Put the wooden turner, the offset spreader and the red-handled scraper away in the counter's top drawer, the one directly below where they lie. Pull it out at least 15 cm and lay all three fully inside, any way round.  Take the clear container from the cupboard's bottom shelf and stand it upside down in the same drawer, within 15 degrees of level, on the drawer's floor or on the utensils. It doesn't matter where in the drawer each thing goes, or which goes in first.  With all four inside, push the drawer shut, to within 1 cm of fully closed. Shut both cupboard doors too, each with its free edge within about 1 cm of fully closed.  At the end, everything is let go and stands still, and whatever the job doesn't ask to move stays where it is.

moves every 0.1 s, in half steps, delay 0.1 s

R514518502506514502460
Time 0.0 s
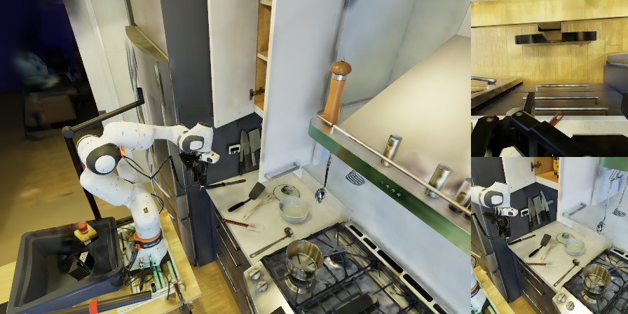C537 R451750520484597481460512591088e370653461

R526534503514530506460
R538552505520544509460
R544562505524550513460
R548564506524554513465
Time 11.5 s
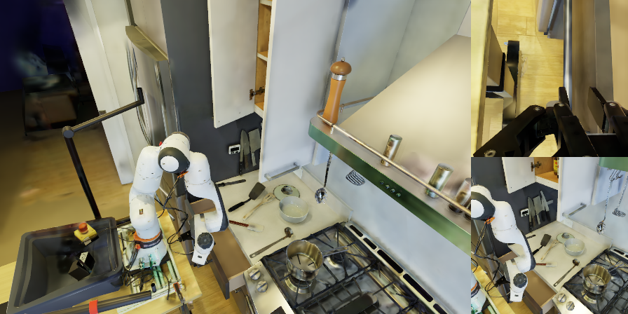C537 R457828482486587547588490546027e438662479

R576466554492502502500
R584474555492504504500
R598478557492504504500
R586480551494504502500
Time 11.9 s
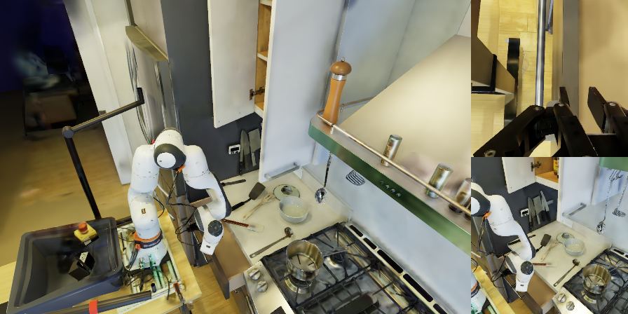C537 R465824488483589542589496546027e433660482

R574508552496504502500
R564536550496502502500
R560556550494502504500
R545580545
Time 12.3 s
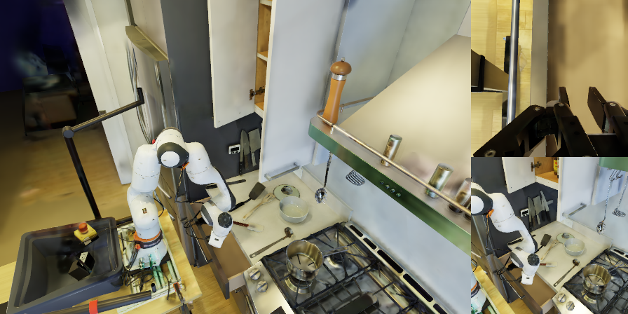C537 R473825494481590538589499546027e435662485

R529594543
R517600539
R493576518504502496500
R478550499506502494500
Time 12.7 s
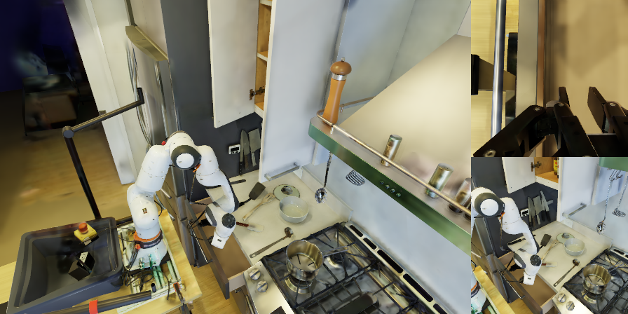C537 R473837498478591535589504545027e444670492

R462520485508502494500
R455500479510504492500
R459490483508502492500
R447490478508502494500
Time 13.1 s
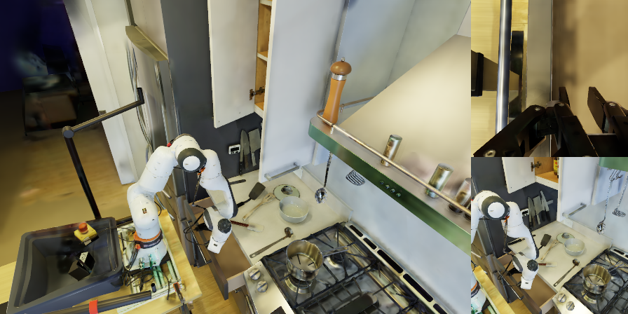C537 R468843496479591535589504545027e449674494

R445488480506502494500
R449484482506502494500
R454482487506502494500
R468482495506502494500
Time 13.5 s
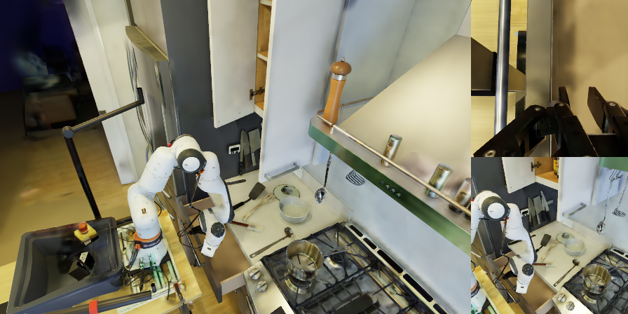C537 R460843491478591535589504545027e449674492

R478482499508502492500
R486482504508502492500
R492480506508502490500
R494480506508502490500
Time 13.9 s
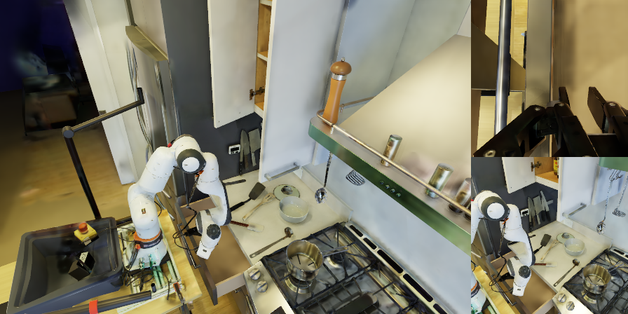C537 R455843489477591534589505546027e449674492

R492480506508504490500
R490482504508504492500
R494482506506504492500
R498482508506502492500
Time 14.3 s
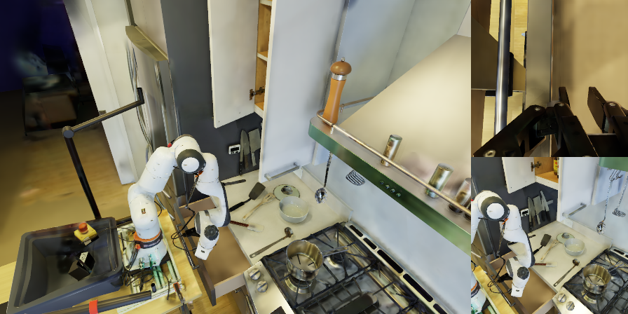C537 R453843488477591535589505545027e449674491

R502482510506502492500
R506482512506502492500
R508482512508504492500
R510482512508504492500
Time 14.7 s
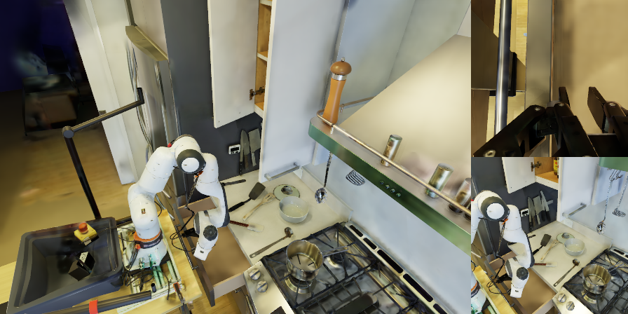C537 R451843487477591535589505546027e449674491

R510482512506502492500
R510484510506502494500
R510490508504502494500
R512494508
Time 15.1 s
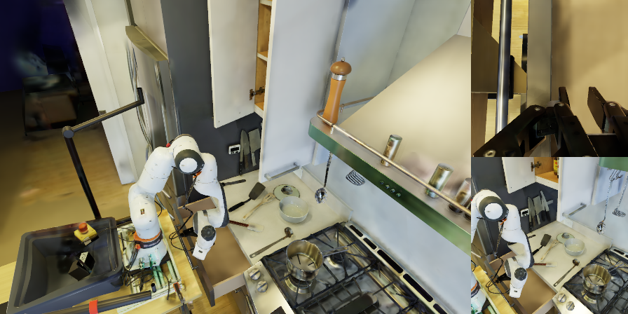C537 R451841488480591537589502545027e448672489

R510500506
R506502504
R502504502
R502506500
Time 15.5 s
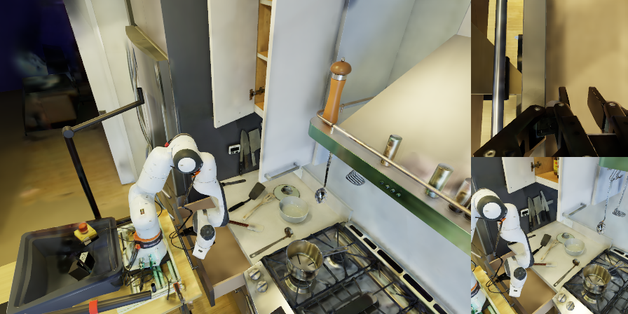C537 R452840489482591538590500544027e447671488

R502506500
R502506500
R502506500
R502506500
R502506500
R500506500
R500506500
R498504498
R498504500
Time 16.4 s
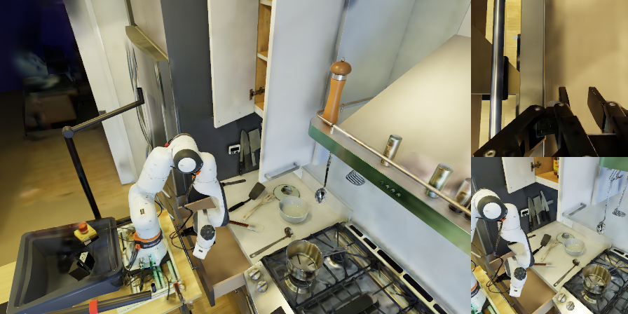C537 R453841489482591538590500544027e447671488

hold
hold
hold
hold
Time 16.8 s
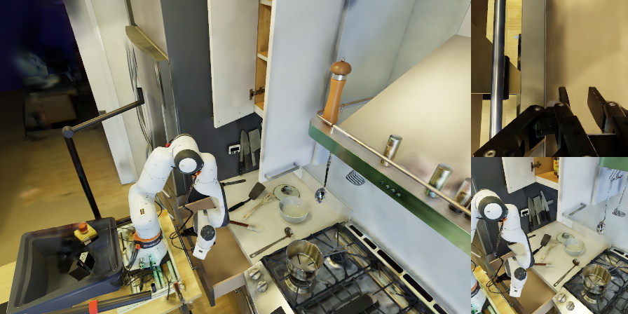C537 R453841489481591538590500544027e447671488

hold
R516458509
R532418515498500500500
R555386528496492498500
R573364540494486494500
R574372548492480492523
R568392548492476490523
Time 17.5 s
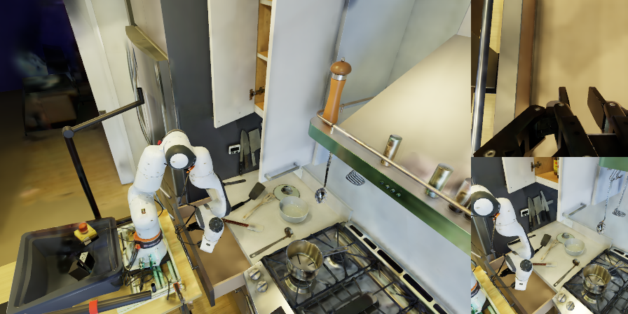C537 R462831493479591535587500550029e439664487

R557418540492474492520
R557440532492472492511
R565450530490470492500
R563460528490472494500
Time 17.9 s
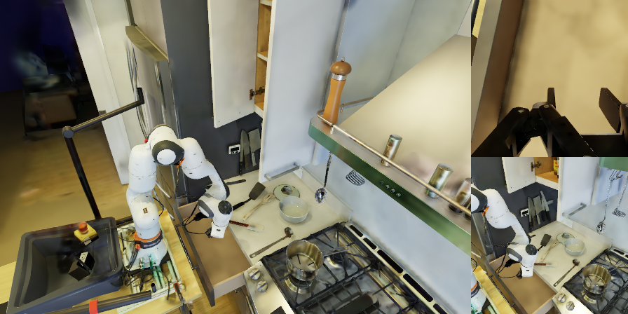C537 R472819500480593529578497563051e428658484

R569460532490472496500
R571458534490470496500
R567462530492472496500
R573462530490470494500
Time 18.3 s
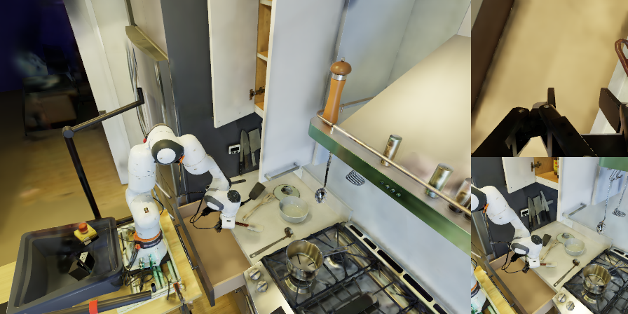C537 R482814506480595523566496575051e427657485

R575466530490468494500
R569472526488472496500
R573480526488470496500
R571490524486470496500
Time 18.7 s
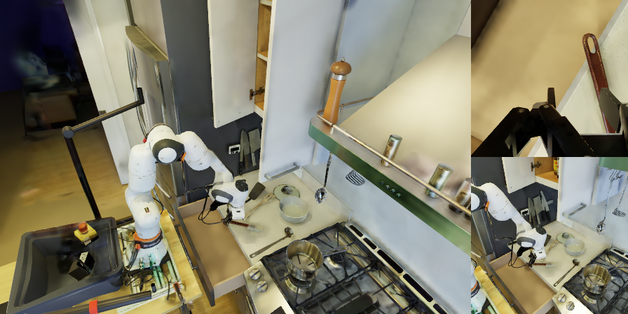C537 R492809512481596518553495585051e427658487

R567496520486472496500
R548502510488480498500
R538514505490484498500
R532522501490484498500
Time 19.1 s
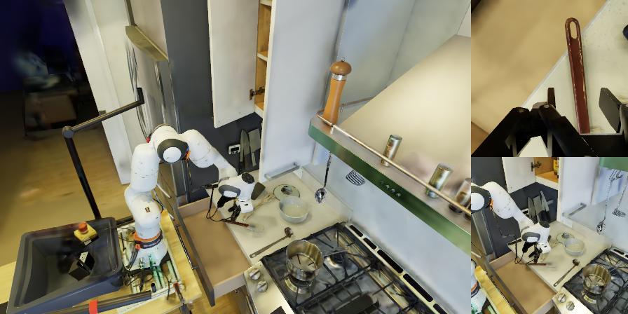C537 R500807517482598512542496591051e430660490

R530524499490484498500
R528524499492484498500
R526522501492486498500
R524518499494486496500
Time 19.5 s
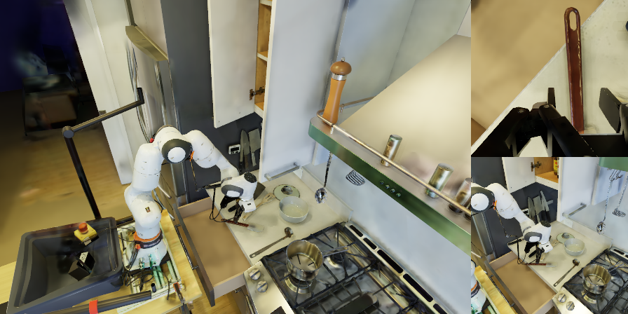C537 R503810518482598509536498593051e434663493

R524516499494486496500
R524516501494488496500
R524514499494488496500
R522510499494490496500
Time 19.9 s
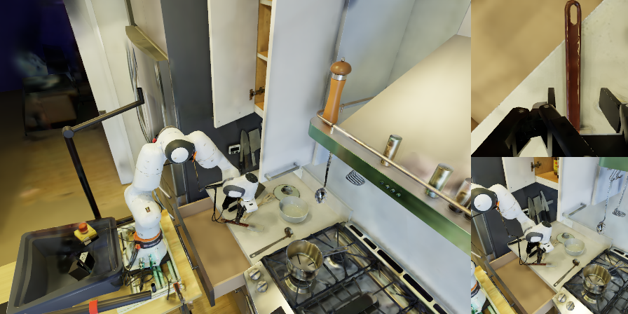C537 R505813519481598508532498595051e436665494

R518508497494492496500
R514504494494494496500
R512502492494496496500
R512500492496496496500
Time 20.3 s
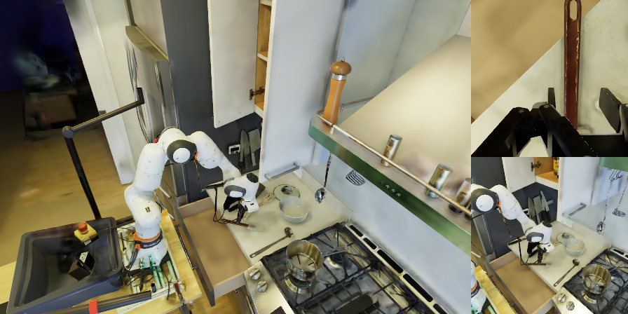C537 R506814520481598507530499595051e437666495

R512500492496496496500
R510500494
R506500496
R504500496
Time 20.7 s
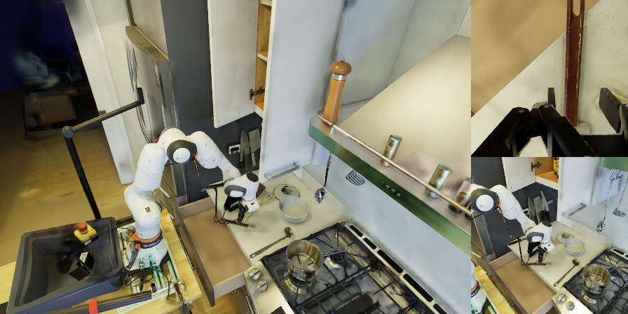C537 R507814519483598505527500596051e437666495

hold
hold
hold
hold
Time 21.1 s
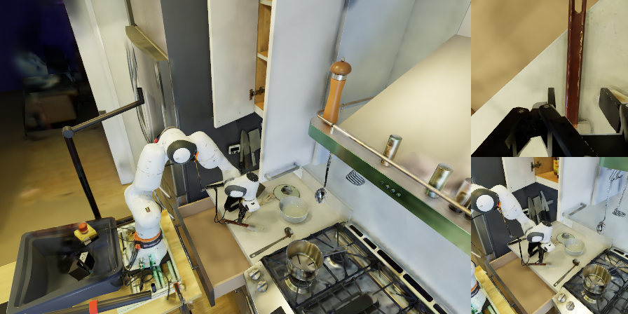C537 R507814519483598505528500596051e437666495

hold
hold
hold
R500518502500502500492
R500536502500502500492
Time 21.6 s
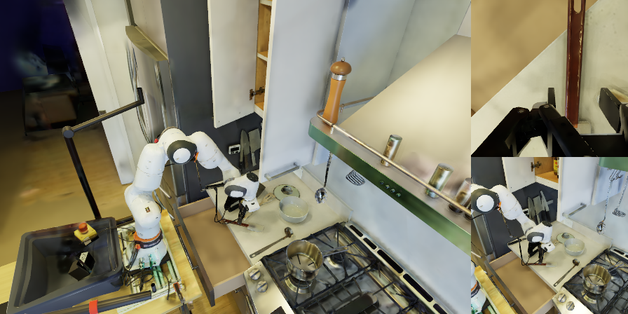C537 R507814519483598505528500596049e438666495

R500548502500502500494
R500552502
R502550504
R502546506
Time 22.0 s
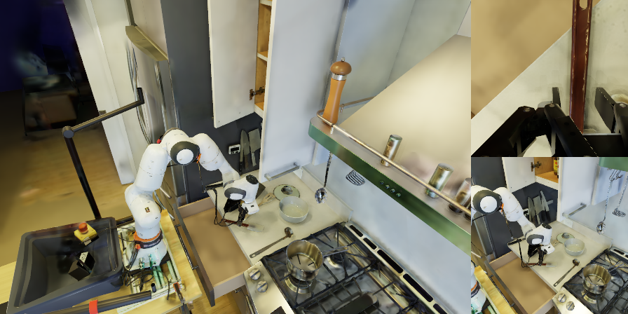C537 R507820518483599503528502596042e440668497

R504530508
R504518508
R500500500500500500500
hold
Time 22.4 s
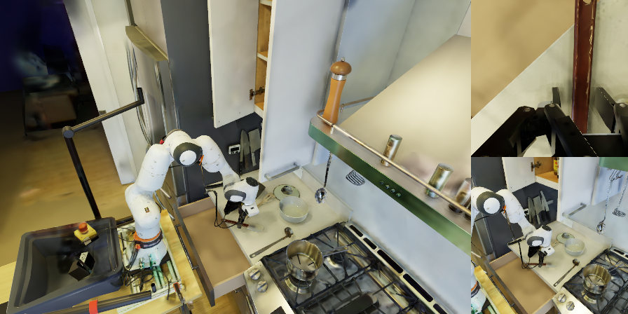C537 R507823518483599503528502596042e442670498

hold
hold
R498502502502500500460
R498506504502502500460
